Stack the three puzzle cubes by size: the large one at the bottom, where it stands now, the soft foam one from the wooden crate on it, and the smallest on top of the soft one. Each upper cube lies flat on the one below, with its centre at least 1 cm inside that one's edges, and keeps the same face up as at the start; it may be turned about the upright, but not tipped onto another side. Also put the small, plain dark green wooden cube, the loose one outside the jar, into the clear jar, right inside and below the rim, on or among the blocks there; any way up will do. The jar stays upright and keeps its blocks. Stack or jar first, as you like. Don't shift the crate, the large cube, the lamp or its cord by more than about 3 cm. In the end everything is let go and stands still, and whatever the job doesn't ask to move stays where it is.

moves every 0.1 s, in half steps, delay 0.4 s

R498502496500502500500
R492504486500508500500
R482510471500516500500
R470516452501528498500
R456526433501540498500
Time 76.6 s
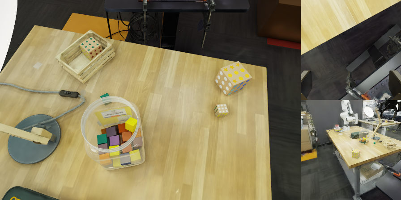C563 R527546380499600495425502566085

R441536415501552498500
R426548397502564497500
R413560382502574497500
R403574372502582497500
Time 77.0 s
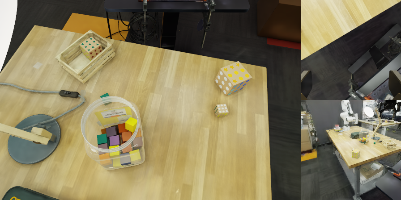C563 R526547377499600495429502571085

R394590364502590497500
R387606360502596497500
R381622359502600497500
R375638360502602497500
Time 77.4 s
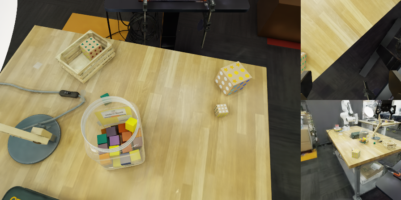C563 R518552365499600496449503586085

R373650368502604497500
R374662375502604497500
R375672385502604497500
R379678397502602497500
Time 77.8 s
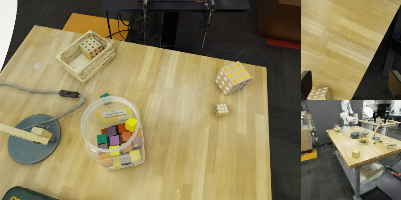C563 R505564348499600497486503599085

R386682410503598499500
R395680422503594499500
R406674436503588499500
R416664449503580499500
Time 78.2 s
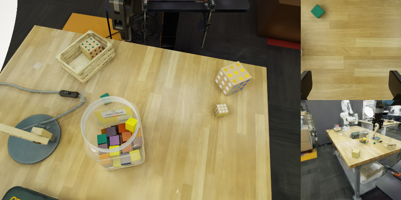C563 R490582332500600498529502596085

R426650459501570498500
R439630469501560498500
R452606479501548498500
R466578487501534498500
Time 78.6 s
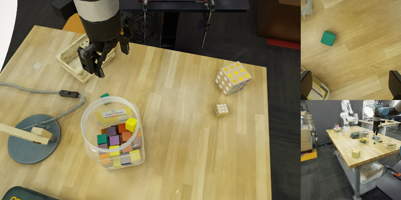C563 R477603322499600499563501577085

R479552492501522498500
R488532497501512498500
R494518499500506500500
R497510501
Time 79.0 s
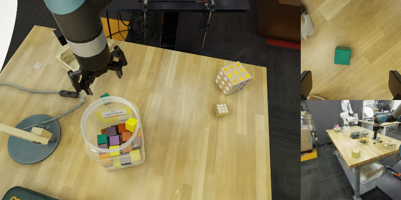C563 R469619318500600500581501558085

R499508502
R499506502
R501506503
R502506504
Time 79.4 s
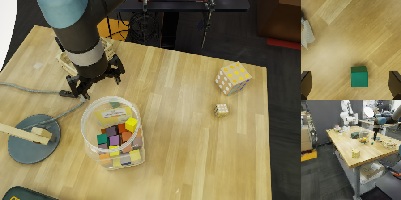C563 R467623317500600500585500553085

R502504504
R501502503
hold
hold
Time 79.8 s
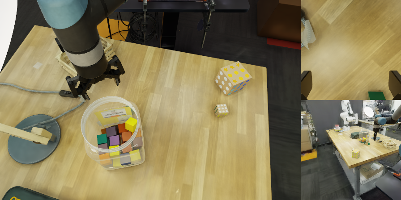C563 R467624317500600499585501552085

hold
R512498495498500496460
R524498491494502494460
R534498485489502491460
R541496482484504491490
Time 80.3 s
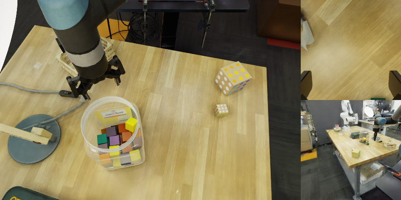C563 R467624317500600500585500552085

R539494481485502494475
R540492479483502493489
R540492479485502494500
R538490478485502494500
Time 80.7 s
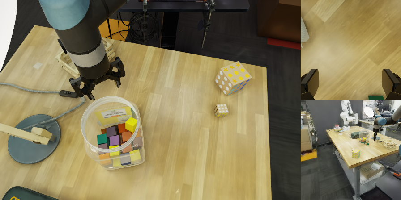C563 R469625316502600498586499552063

R537490480485502494500
R534490481485502494500
R531490483487502495500
R527490486490502494500
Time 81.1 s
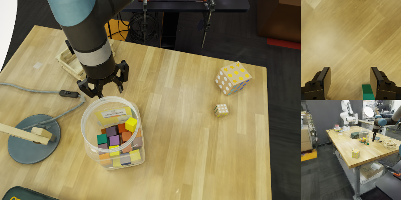C563 R473625315505600492586500551045

R524490486491502495500
R522490485491502495500
R521490487490502497500
R521490487490500497500
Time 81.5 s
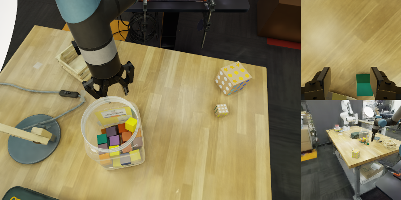C563 R477625313508599487587500550045

R519490488492500498500
R518490489492500498500
R516490488492500498500
R515490490494500499500
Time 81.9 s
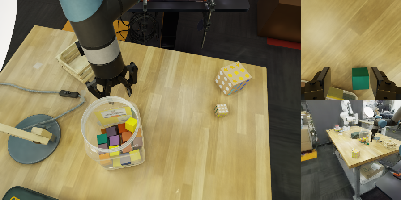C563 R480625312510598484587499549045

R513490489494500499500
R512492491
R512492491495500497500
R511492493
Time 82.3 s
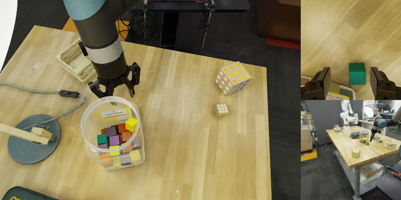C563 R482625311511598481587500549045

R511492493
R510492492494500499500
R510490492
R510490492
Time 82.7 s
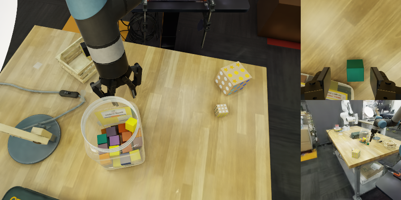C563 R483625310512597480587500548045

R510490492496500500500
R511490493496500500500
R511492493495502497500
R510492492
